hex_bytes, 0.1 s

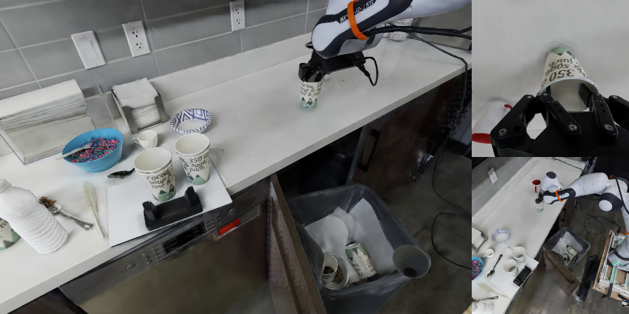R 244 420 887, -13 92 36, -94 0 -35, 53. Camera 517, -4 65 76, 100 7 0

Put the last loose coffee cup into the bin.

7C27FF76180080080065F
